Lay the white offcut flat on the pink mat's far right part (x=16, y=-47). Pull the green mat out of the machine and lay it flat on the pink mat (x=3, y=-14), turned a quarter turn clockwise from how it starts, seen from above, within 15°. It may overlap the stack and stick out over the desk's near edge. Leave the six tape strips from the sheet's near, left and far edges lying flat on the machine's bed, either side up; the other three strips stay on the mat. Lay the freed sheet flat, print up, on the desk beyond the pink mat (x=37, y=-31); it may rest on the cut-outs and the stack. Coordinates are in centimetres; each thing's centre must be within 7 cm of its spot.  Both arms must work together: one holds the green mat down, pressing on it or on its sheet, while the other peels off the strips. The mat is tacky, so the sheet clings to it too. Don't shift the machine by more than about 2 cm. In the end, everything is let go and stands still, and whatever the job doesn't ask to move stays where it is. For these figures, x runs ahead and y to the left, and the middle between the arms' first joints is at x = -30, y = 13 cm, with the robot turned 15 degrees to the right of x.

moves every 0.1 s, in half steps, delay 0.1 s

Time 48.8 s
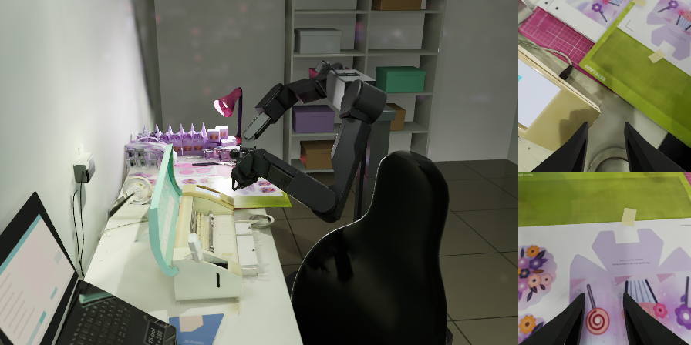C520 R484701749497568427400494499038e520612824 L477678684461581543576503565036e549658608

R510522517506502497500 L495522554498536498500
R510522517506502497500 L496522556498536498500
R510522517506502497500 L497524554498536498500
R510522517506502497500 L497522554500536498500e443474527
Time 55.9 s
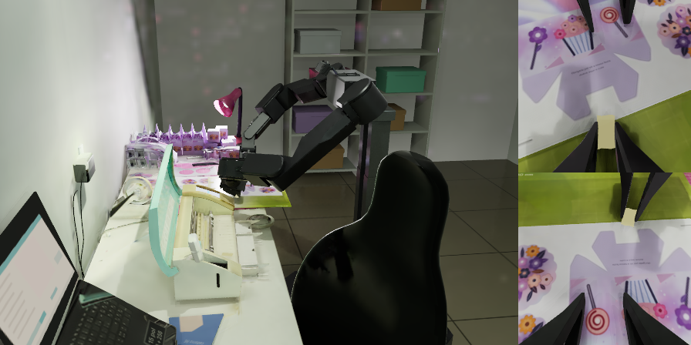C520 R484701749497568427400494499038e520612824 L476701723512582555596503473016e512641640

R511522515506502497500 L502484498
R511522515506502497500 L500482498
R511522515506500497500 L498478500
R511522515506500497500 L498472502
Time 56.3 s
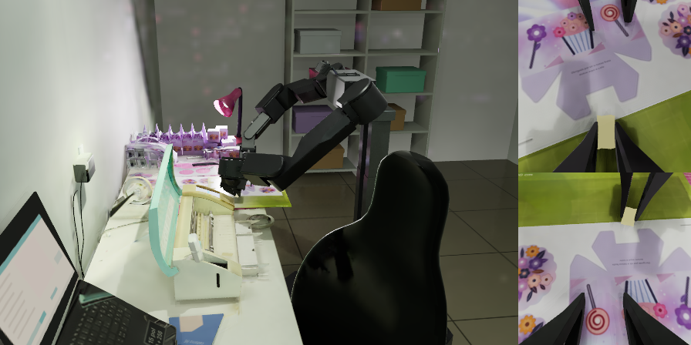C520 R484701749497568427400494499038e520612824 L476701723512584553597502474016e512641641

R510522517506502497500 L498466502
R510524517506502497500 L496462502
R510522517506502497500 L494470499
R510522517506502497500 L488478495
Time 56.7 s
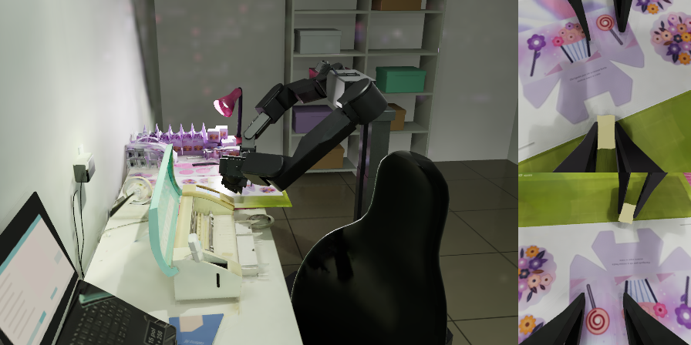C520 R484701749497568427400494498038e520612824 L478699724514584553596502473016e512641640

R510522517506502497500 L487482493
R510522517506502497500 L487482493
R510522517506502497500 L487482493
R510522517506502497500 L487482493
R510522517506502497500 L489486493
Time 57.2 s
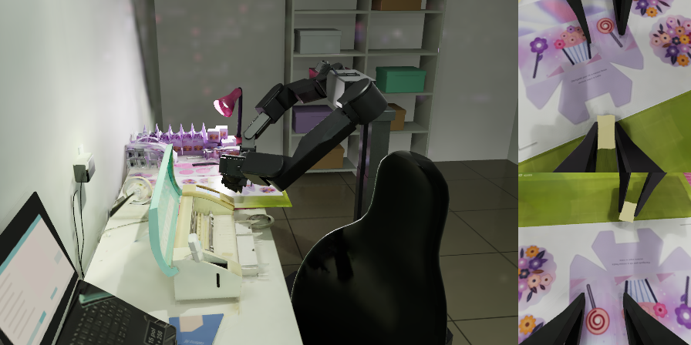C520 R484701749497568427400494498038e520612824 L477698724513583554596502473016e512641640

R510522517506502497500 L492490495
R510522517506502497500 L496494500
R510522517506502497500
R510522517506502497500
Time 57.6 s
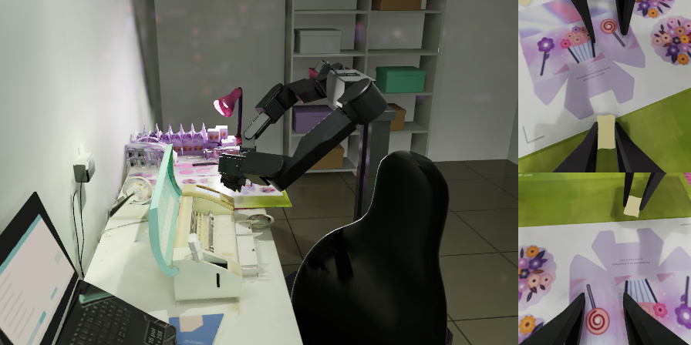C520 R484701749497568427400494498038e520612824 L476696724512583554596503473016e512640639

R510522517506502497500
R510522517506502497500
R510522517506502497500
R510522517506502497500 L500472498
R510522517506502497500 L500446498500498500500
R510522517506502497500 L496444480502484502500
R510522517506502497500 L498458462502470502500
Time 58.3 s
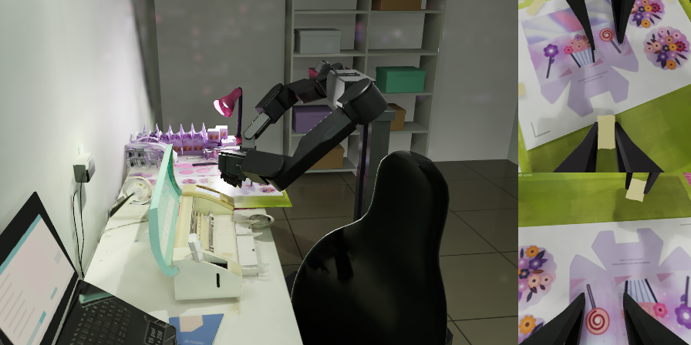C520 R484701749497568427400494498038e520612824 L475687723510583555598503479016e514641634

R510522517504502496500 L509482447502466500500
R510522517506502497500 L521498450502466498500
R510524517506502497500 L522494460502468498500
R510522517506502497500 L520486464504468500500
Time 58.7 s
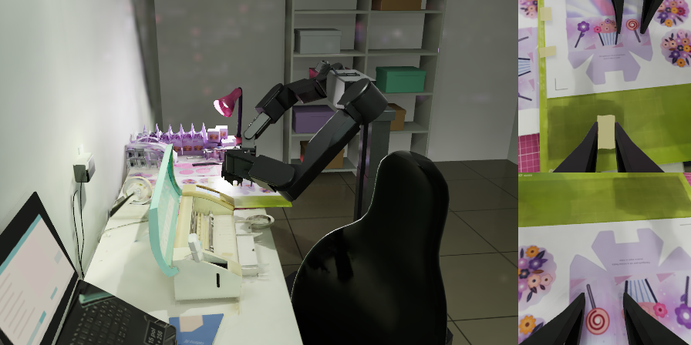C520 R484701749497568427400494499038e520612824 L475685711494583555600503506016e522646623

R510522517506502497500 L516488461504466500500
R510522517506502497500 L518492458504466498500
R510522517506502497500 L516494457502466498500
R510522517506502497500 L514492457502466500500
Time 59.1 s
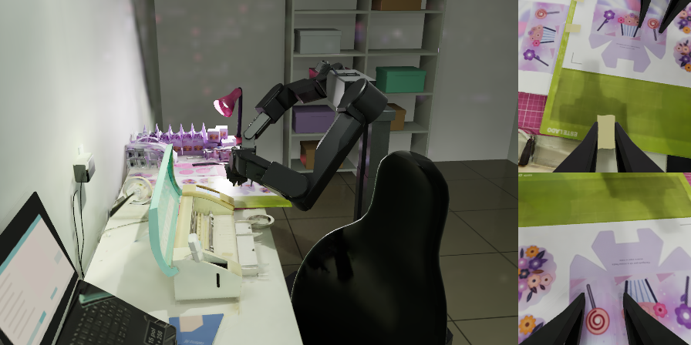C520 R484701749497568427400494499038e520612824 L475682702480583553594502533016e532651615

R510522517506502497500 L514492459502466500500
R510522517506502497500 L516494457502464500500
R510522517506502497500 L514492457502464500500
R510522517506502497500 L516492457502466498500
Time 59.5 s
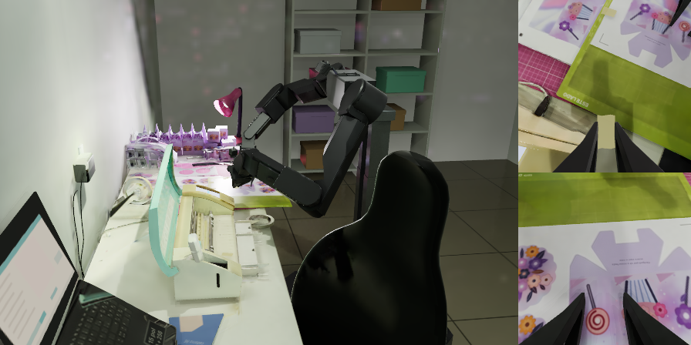C520 R484701749497568427400494499038e520612824 L475680693466582546582503557016e541656611

R510522517506502497500 L512492457502466498500
R510522517506502497500 L512492457502466500500
R510522517506502497500 L513494453502464500500
R510522517506502497500 L515494453502464498500
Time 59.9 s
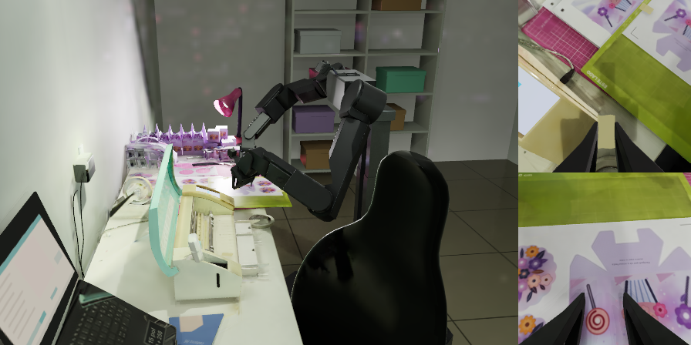C520 R484701749497568427400494499038e520612824 L475677684455582537566502575016e548659609

R510522517506502497500 L512500443502470498500e531498473
R510522517506502497500 L508504435502476498500e530486461
R510522517506502497500 L509510427496480498500
R510522517506502497500 L508516437500484496500
